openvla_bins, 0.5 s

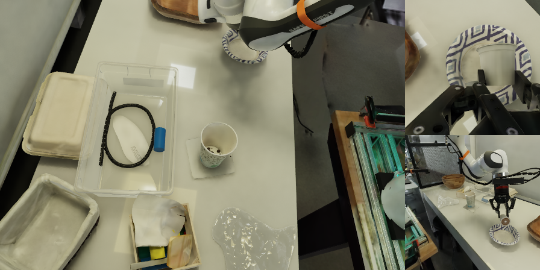R 121 -297 904, 24 6 97, 71 67 -22, 39. Camera 751, 15 -46 -88

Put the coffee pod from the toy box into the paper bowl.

131 135 162 128 128 128 83
